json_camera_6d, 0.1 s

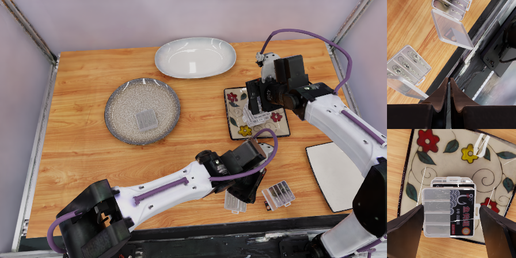R 216 -85 786, -21 -20 96, 94 -30 14, 72. L 166 192 683, 63 38 68, 62 29 -73, 0. Camera 795, 0 -40 -91
{"right": {"position": [0.216, -0.085, 0.786], "rotation": [-0.260, -0.932, -0.251, 0.942, -0.302, 0.145], "gripper": 0.072}, "left": {"position": [0.166, 0.192, 0.683], "rotation": [0.472, -0.880, 0.051, 0.619, 0.290, -0.730], "gripper": 0.000}}

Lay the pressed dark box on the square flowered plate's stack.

{"right": {"position": [0.219, -0.090, 0.782], "rotation": [-0.242, -0.931, -0.274, 0.947, -0.288, 0.141], "gripper": 0.058}, "left": {"position": [0.176, 0.196, 0.709], "rotation": [0.472, -0.881, 0.014, 0.620, 0.320, -0.716], "gripper": 0.000}}
